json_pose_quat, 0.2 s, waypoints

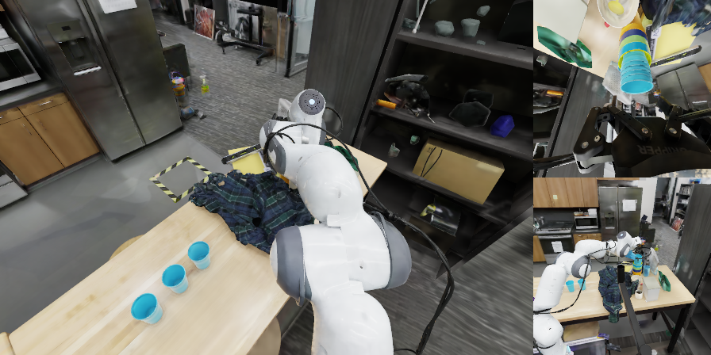R 537 -687 335, 44 -55 -71, 79 62 0, 88. Camera 142 37 904, 40 -56 -73, -80 -59 1
{"arm": {"position": [0.537, -0.687, 0.335], "rotation": [0.342, 0.405, 0.831, -0.165], "gripper": 0.088}}

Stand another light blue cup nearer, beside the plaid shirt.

{"arm": {"position": [0.540, -0.689, 0.324], "rotation": [0.343, 0.405, 0.831, -0.166]}}
